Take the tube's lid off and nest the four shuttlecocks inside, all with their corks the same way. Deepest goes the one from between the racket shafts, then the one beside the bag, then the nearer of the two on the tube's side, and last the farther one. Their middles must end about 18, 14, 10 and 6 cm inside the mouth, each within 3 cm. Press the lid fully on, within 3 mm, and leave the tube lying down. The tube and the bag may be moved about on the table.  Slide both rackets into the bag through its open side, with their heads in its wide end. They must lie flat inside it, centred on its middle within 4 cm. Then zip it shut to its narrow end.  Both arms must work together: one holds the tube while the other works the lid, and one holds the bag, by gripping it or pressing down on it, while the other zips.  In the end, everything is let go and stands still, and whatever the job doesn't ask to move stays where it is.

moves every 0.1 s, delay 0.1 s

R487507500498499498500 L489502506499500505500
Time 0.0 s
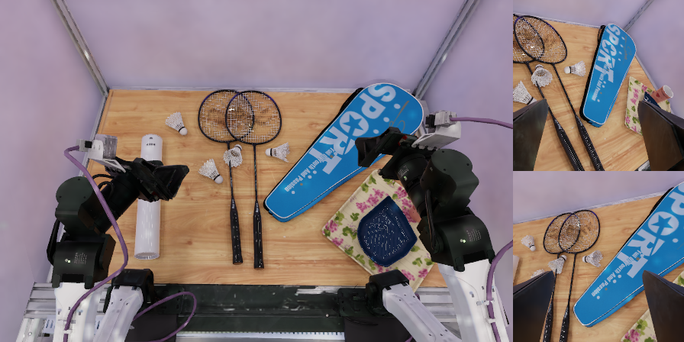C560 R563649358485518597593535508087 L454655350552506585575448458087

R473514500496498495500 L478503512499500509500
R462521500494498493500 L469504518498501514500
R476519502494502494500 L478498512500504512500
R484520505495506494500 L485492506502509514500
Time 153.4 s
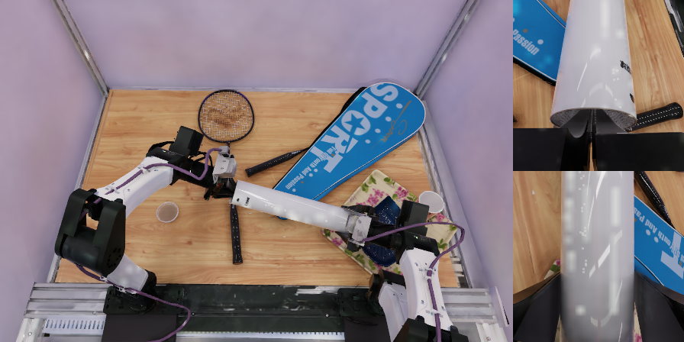C560 R556721342420536547526451583064 L491708355591538484484498401000

L501498498
L501498498
L501499498
hold
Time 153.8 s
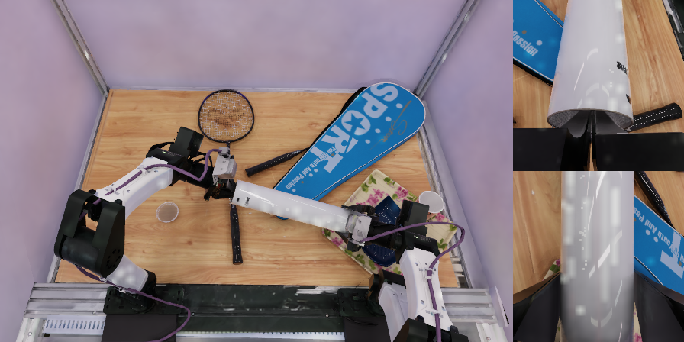C560 R557721343420536547526451583064 L491708355591537484483498401000

hold
hold
hold
hold
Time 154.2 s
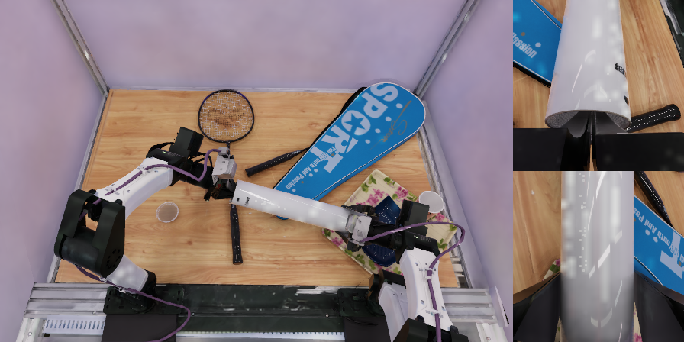C560 R557720343420536547526451583064 L491708354592536483483498402000

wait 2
L485497503
L471493506
L472493506
L465490509
L463491507
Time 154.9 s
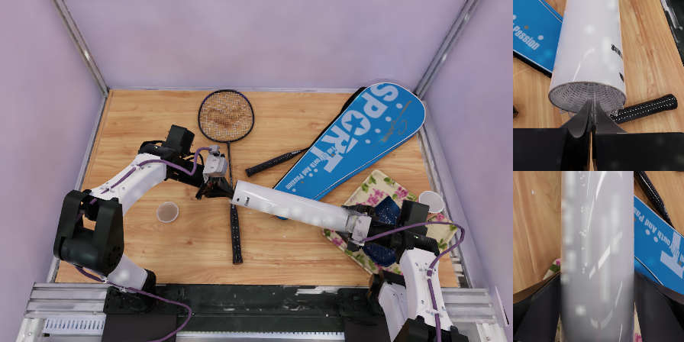C560 R557721343420536547526451583064 L485706355592536484483499401000

L470493505
L464494505498500505514
L464495500497501509508
L462498501496499517517
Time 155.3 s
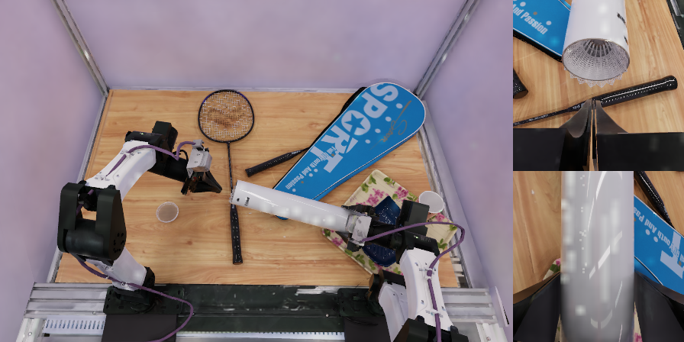C560 R557721343420536547526451583064 L475704358591537485483500401010

L459505502495497524508
L459511498494497529520
L459512498494497532513
L457510500494495533520
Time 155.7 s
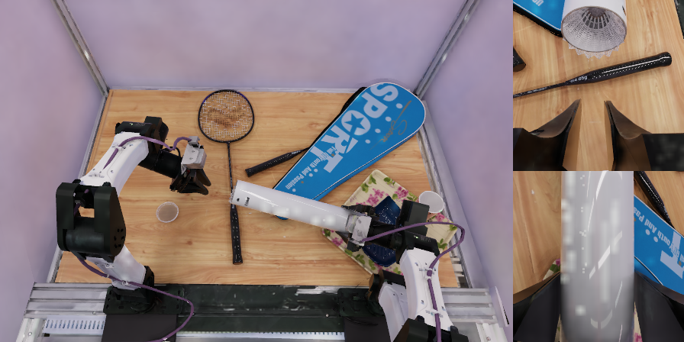C560 R557721343420536547526451583064 L468705359585551485486496401025

L456509501495494534512
L456510500495493534518
L456510500496493534510
L458512499496492534516
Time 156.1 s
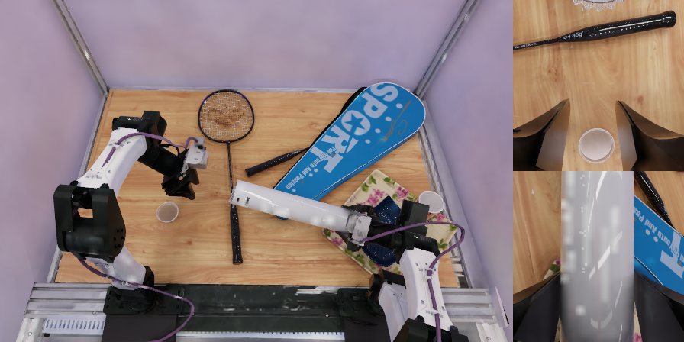C560 R557721343420536547526451583064 L459708359569571486491489401046

L459513500497492534509
L462514501498492534514
L463516502500493534508
R493496501500494500490 L464520503501492535512
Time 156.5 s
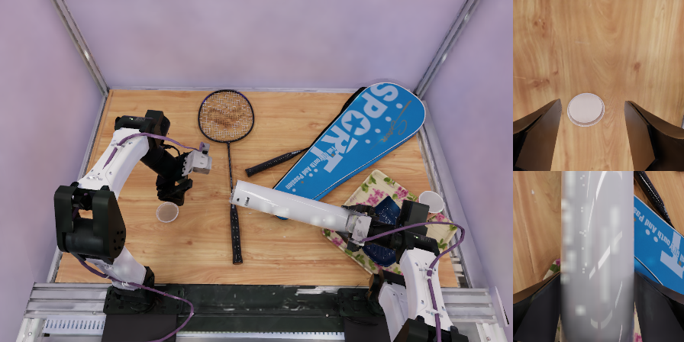C560 R557721343420536547526451583064 L451713359549586487501485401063

R486493503500488500490 L464524502501491535507
R480490504499483501490 L465527500501490535510
R476491502498480501490 L466528502502490535505
R482494498499485502490 L467527503503491533509
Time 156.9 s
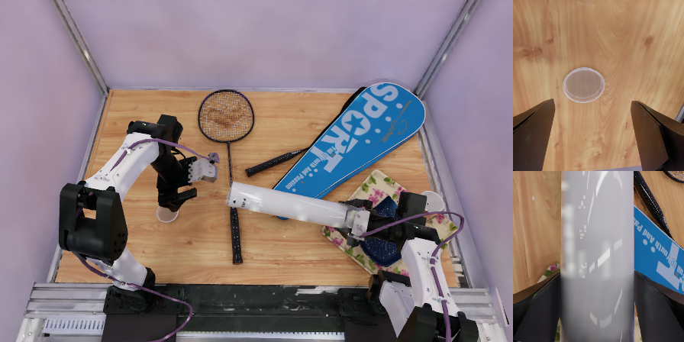C560 R553718345415538538517452586064 L444721358522597490511487402076

R487496495501490502490 L470525505503491530505
R492498492501494502490 L472522505502492527500
R493498492501495502490 L476516505502494521500
R493498492500496503490 L478512504501495519505
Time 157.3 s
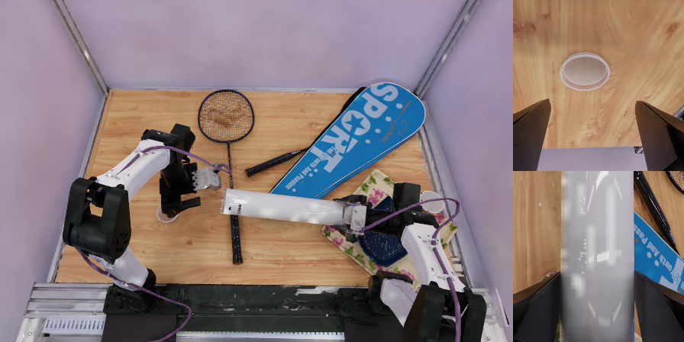C560 R552718346414538533512452587064 L440727358502600493519492402081

R493498493500496503490 L480510503501496517505
R494498494500497503490 L481511502500496517500
R496499496 L481512500500497517500
R498500498 L481512500499497517500
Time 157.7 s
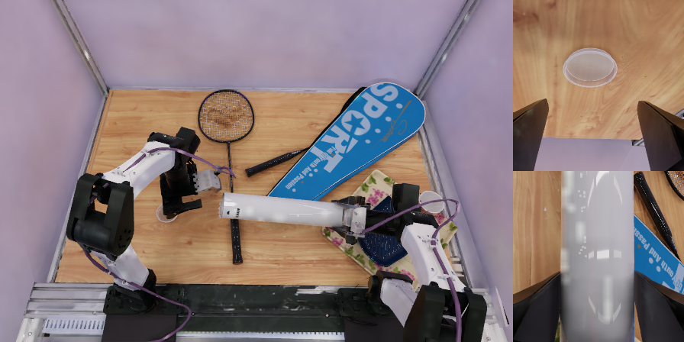C560 R551717345412536531510452587064 L438729359495600494523495403086

L481511500500497517500
L483508501500497515500
L485505500499498512500
L486502500499499510500
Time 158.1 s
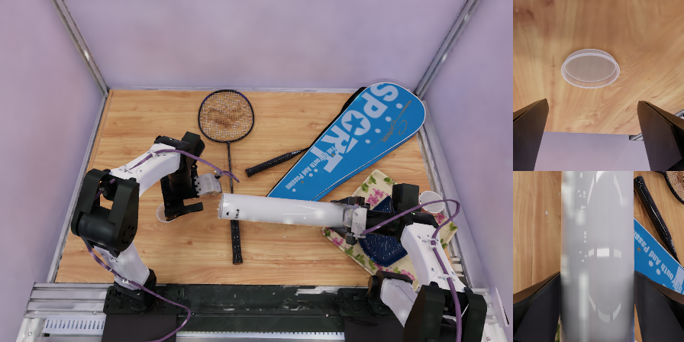C560 R550717344411535530510452587064 L437732359488599494525497403086

L487501500499500509500
L487501500499500509500
L487501500499500508500
L489501499499500507500
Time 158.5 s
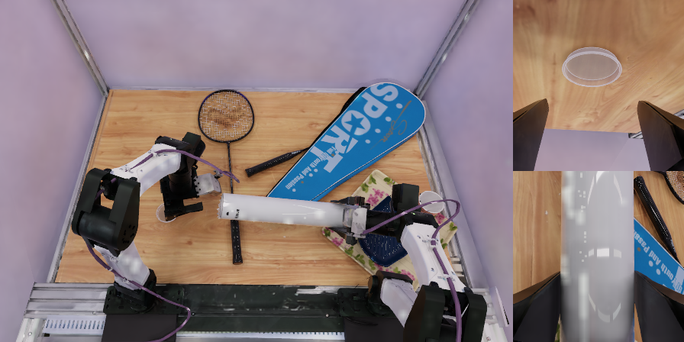C560 R550717344411535530510452587064 L436732359485599494526498403086

L492500499499500505500
L494499499499500504500
L496499498
L498500498
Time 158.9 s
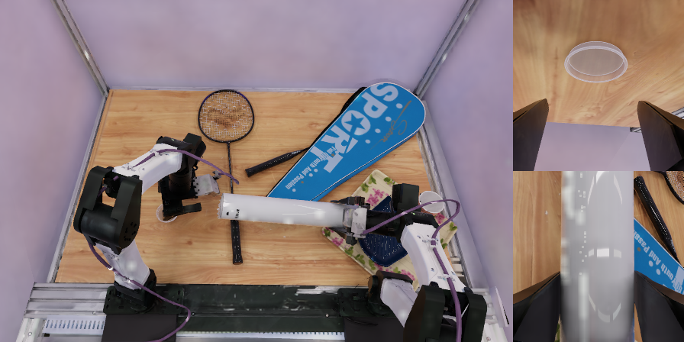C560 R550717344411535530510452587064 L434733359480598494526500403086

L499499498
hold
hold
hold
